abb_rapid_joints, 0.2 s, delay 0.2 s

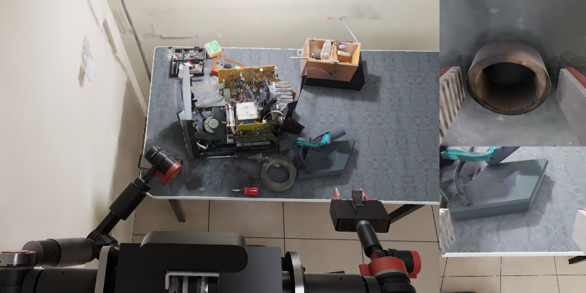R joints 66 -70 -70 -135 27 64 1, 308 -415 201, 76 -2 -65, -1 -100 2, 70. L joints -102 -107 127 -81 11 94 148, 422 164 22, 14 -1 -99, 12 99 1, 52. Camera -39 -47 1383, 38 2 -92, 2 -100 -1
T_ROB_R: MoveAbsJ [65.8,-69.6,-69.7,-134.8,26.5,64.4,1.2], vmax, fine, tool0;
T_ROB_R: g_MoveTo 70.0;
T_ROB_L: MoveAbsJ [-101.9,-107.3,127.5,-80.8,10.9,94.1,147.9], vmax, fine, tool0;
T_ROB_L: g_MoveTo 52.3;

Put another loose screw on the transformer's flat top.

T_ROB_L: MoveAbsJ [-101.7,-105.2,130.5,-87.4,8.6,99.8,144.5], vmax, fine, tool0;
T_ROB_L: g_MoveTo 20.5;
